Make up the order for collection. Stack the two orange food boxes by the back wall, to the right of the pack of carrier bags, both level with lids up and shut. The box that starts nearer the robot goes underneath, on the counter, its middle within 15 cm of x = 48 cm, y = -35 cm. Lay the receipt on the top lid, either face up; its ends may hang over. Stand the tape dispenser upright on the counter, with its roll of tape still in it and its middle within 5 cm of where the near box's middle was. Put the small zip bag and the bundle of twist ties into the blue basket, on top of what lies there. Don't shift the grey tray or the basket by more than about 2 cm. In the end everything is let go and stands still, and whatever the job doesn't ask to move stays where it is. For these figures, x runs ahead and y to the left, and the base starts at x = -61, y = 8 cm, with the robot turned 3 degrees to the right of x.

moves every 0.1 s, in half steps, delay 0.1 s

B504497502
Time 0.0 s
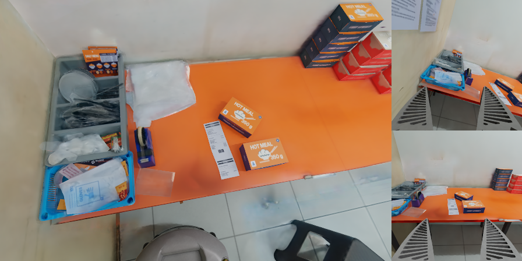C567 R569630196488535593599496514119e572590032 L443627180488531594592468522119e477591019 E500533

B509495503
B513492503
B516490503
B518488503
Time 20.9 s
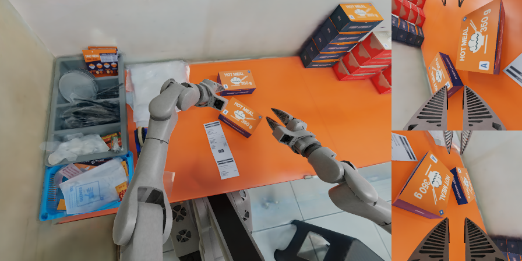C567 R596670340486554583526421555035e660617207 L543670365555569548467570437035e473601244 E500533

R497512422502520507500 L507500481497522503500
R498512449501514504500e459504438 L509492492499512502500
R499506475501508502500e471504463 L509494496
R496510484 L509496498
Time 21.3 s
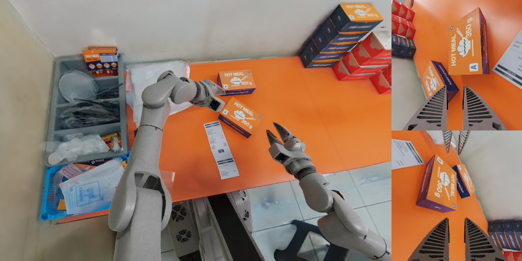C567 R596671327496551586535420549035e653618193 L543671362558572539456567441035e473594250 E500533

R495504494 L506496500
R495504496 L507498498
R495504496 L507498498
R495504494 L507498498
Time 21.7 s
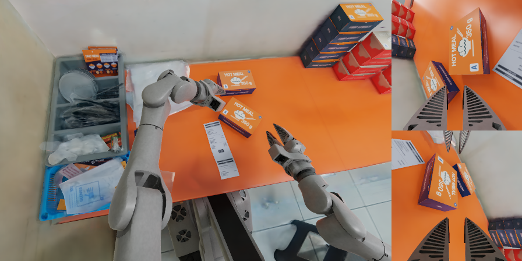C567 R596671326496551586536420548035e651618191 L543671362558572539456567441035e473593250 E500533

R495504496 L504498499
R497502497
hold
hold
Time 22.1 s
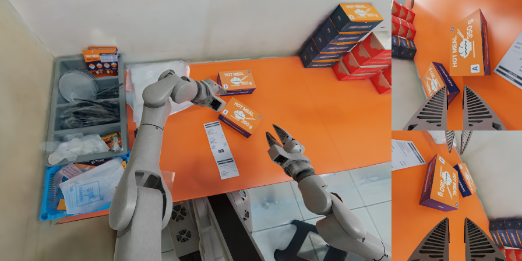C567 R595672326496551586536421549035e651618191 L544671362558572538456568441035e473593250 E500533

hold
R497514503 L502514501
R493530509 L504528501
R491550516 L503550505
R489562524 L504564507
R486556527 L510556503
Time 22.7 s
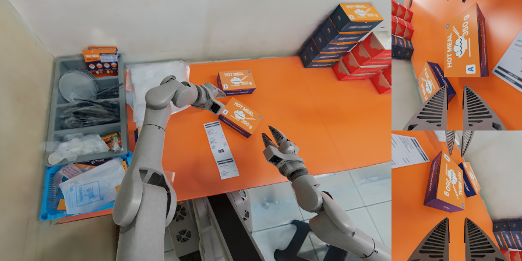C567 R594680327496551586536421549035e648620192 L545679362559572538456568441035e476592253 E500533

R482544528 L517542499
R474524526 L524524490e513510499
R471508527 L528508481e496532478
R480498526 L517504486
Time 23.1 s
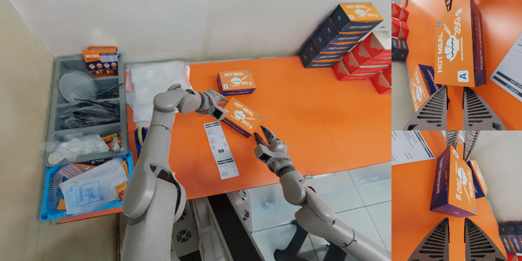C567 R589688332495552586536421550035e642624195 L550686361559572538455568441035e480591255 E500533

R490494520 L510506486
R492494512 L508506488
R493492509e490502497 L508506488
R492492506 L510506488
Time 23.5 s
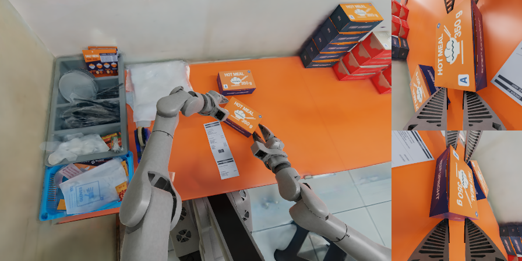C567 R588689334497552585536421549035e640626197 L550686361557571540456568441036e478595252 E500533

R493492504 L510506488
R492492506 L510504488
R494492507 L510504488
R494492507 L510504488
R494492507 L510504488
R494484507 L510496488
R492476506 L510488486
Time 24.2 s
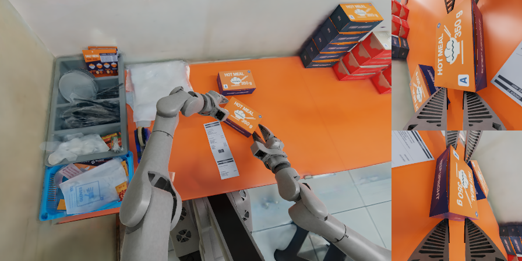C567 R588689334497552585536421549035e639626197 L550686361558571540457568441036e478595252 E500533

R493454509 L512468489
R493434510 L511450491
R494410515504496499500 L512428493
R493396517504496499500 L512414495499500498500
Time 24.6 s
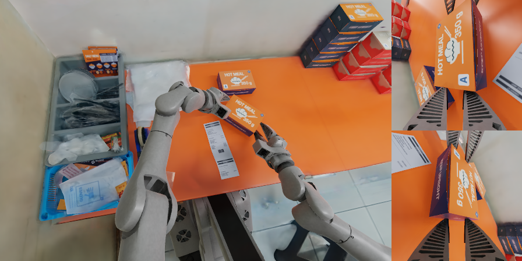C567 R587682333497553585536422551035e641626199 L550678360557572539456567440036e476597249 E500533

R497404553506484502500e533494537 L506422514501488496500
R500418585506472502500e548486543 L499436531501476496500
R498448599504462499500 L500468537499468498500
R495472605504458501500 L500492542498466499500
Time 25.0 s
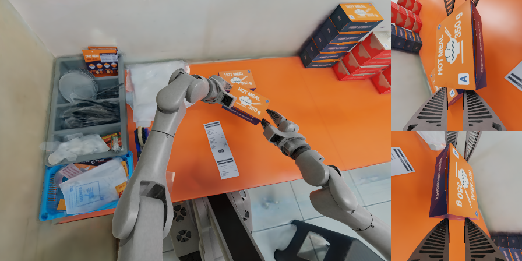C567 R589668344486553584530422555035e649624208 L548664365552572547465568435036e475600246 E500533

R496484607504458499500 L505500541499466498500
R494484609504458499500 L507500541501464498500
R493482612504460499500 L511496543501464498500
R494480615506460500500 L516494544501466496500
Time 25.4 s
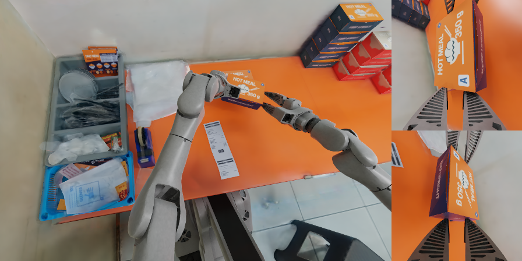C567 R589668365463553576514422561035e658619224 L545664375537572558483567428036e482603247 E500533

R491476618506460502500 L520494547501466496500
R487476617504460501500 L520494547501464496500
R486474613504462501500 L522494548503466497500
R485474602505468504500 L525498549503470497500
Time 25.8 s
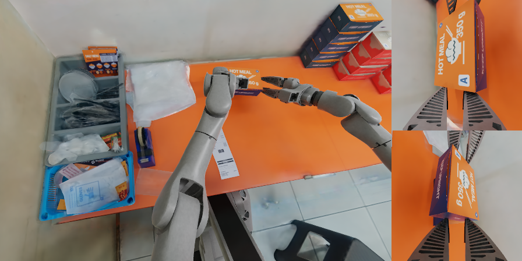C567 R590670386445554564497422563035e655614249 L544666384520573566503567426036e493603251 E500533

R480470569505478504500 L523494529502484499500
R478482540505488504500 L521502512
R478506519505492504500 L519520507e507484510
R479512507503494503500 L520524502e505484512
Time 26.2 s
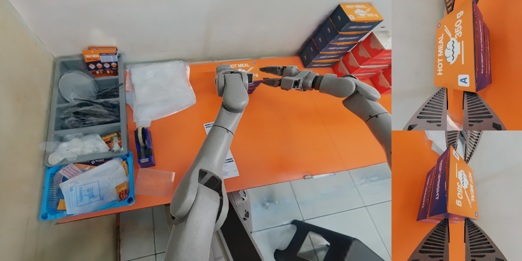C567 R590671397438553557489422561035e644609268 L545668389512572569512568427036e502598255 E500533

R475498501503496505500 L514512502
R475490499503496505500 L515502500
R478490496 L520500497
R480490496 L521498498
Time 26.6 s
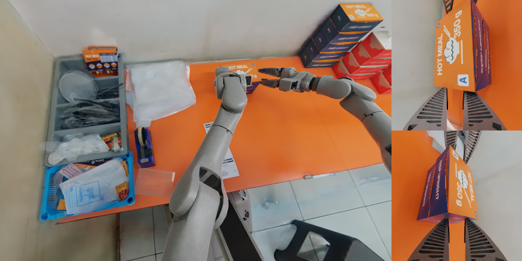C567 R590673398437552557490421561035e641609271 L545671390511571569512568428036e502597256 E500533

R480490496 L521498498
R480490496 L522498496
R482490497 L522498496
R482490497 L522498496
R482490497 L522498496
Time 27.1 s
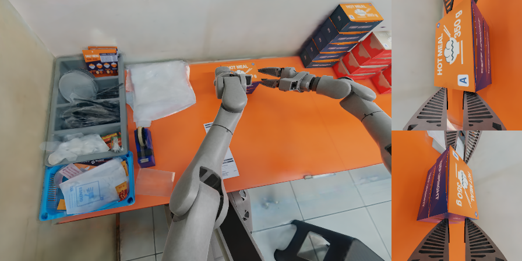C567 R590673398437552557490421561035e640608272 L545671390511571569512568428036e502597256 E500533

R496492499 L508500494
R512496501 L495500494
R534482489 L474490482
R554468478 L451478469
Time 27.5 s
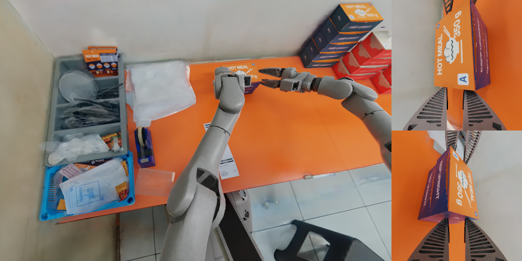C567 R591672398435551556490421560035e641607272 L545670389514571569511568427036e499599254 E500533

R549464439489500501500 L441468445501492496500
R533468406479498502500 L441462429502488492500
R512490372463494504500 L431474414504478480500
R497506358453492505500 L413486406504470470500
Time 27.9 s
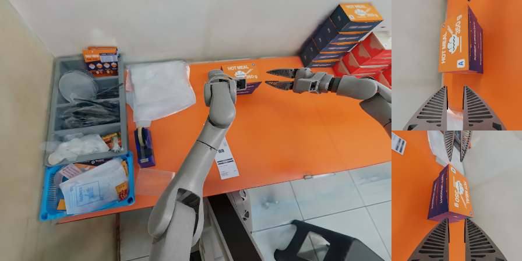C567 R597663384432554550492427568035e654607262 L536662378515569570519568429036e489609243 E500533

R470512366450492506500 L407498396504464466500
R448516377448492508500 L413502392504464464500
R419524404452494509500 L415504390504464464500e488556361
R398532427458496509500 L415502390504464464500e499544360
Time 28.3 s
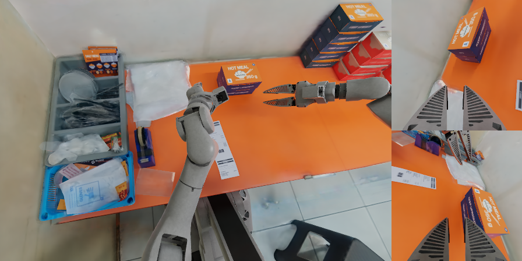C567 R588666358426563524491455589035e660607255 L519658360514562577551562440036e484623219 E500533

R381532445462496510500 L413502392505464462500
R376528454466494509500 L414504392505466462500
R374528460466496509500e435516544 L419510391505466462500
R376530462466496509500e429512544 L421512392505464462500
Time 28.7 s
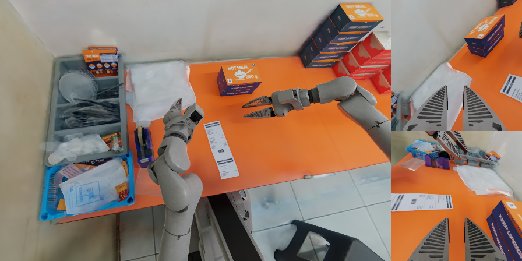C567 R565674344422562503489481598035e650612260 L500656340510555583578547459036e488630192 E500533

R395528480475498507500 L423518392505464462500
R403532483481498507500 L422522394507466462500
R423542486491500504500 L422528396506466464500
R438544492e457506513 L421530398504466464500
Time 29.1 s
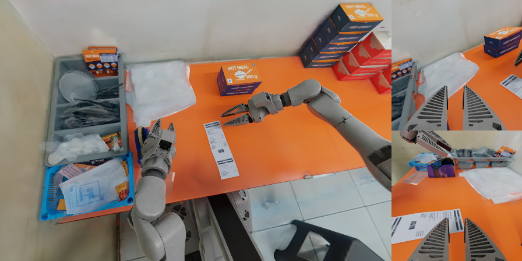C567 R544682338419558491488498599035e636615266 L483658319503549587595524483036e501630168 E500533

R459532497e473498513 L430526409503470468500
R477514506 L441522423504472472500e539474443
R490504507 L461514447504482480500e513480456
R495500503 L469514462501488490500
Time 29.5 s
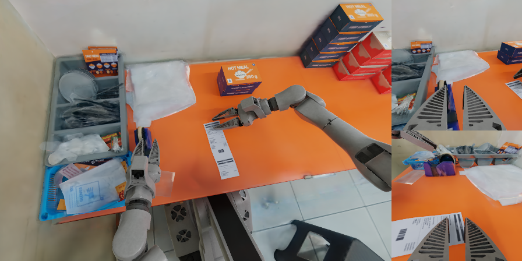C567 R537688336419558491488498599035e631616267 L472662305496545589600504502036e513626155 E500533

L484506483499494496500
L494502492e494496492
L495502496e491498493
L495504496
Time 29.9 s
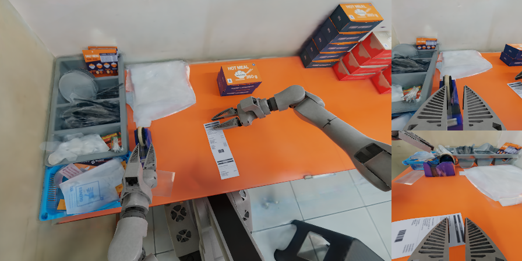C567 R537688337419557491488498599035e630616267 L468663301494545589600499507036e514624152 E500533

L497504497
L497504497
L497502497
L497502497
hold
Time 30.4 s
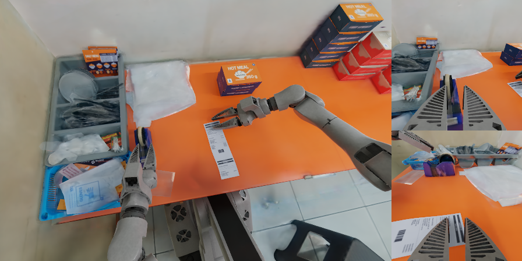C567 R537688337419558491488498599035e630616268 L468663300494546589600499507036e513624152 E500533

hold
R501504498498498499530 L498500499499500502540
R501508498498498499530 L498500499499500502540
R498506499500498500516 L501500498500500500540
R499506498 L500500500500500500540e481494488
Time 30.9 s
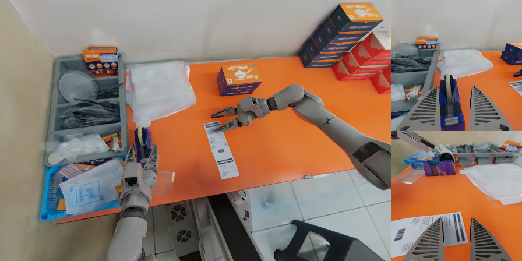C567 R537689337419558490487499599063e629616268 L468664300494546589600499507077e513624152 E500533

R499508498500496500500 L500498500502500501531e475494485
R499508498 L504500499500502500514
R498502499e506492508
R499504498e511492505
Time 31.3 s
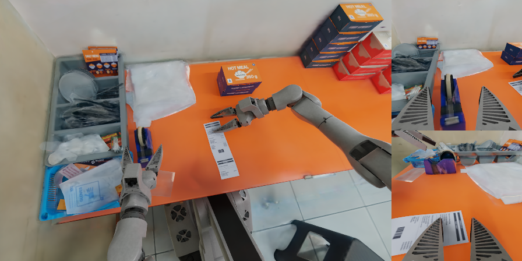C567 R536691336420558488485499599064e627615270 L468664300494546589600500507112e510623150 E500533

R505500510
R500500500 L500500500
R500500500 L500500500
hold
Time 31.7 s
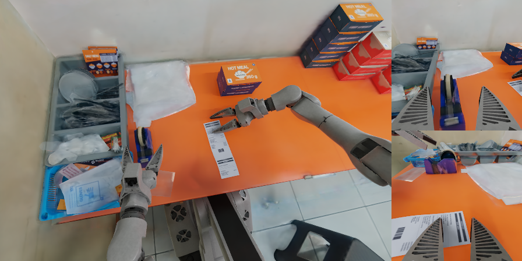C567 R536692336419558489485498599065e628614270 L468663300494546589600500507113e510623150 E500533

hold
hold
R501498498500500500460
R501498498500500500460
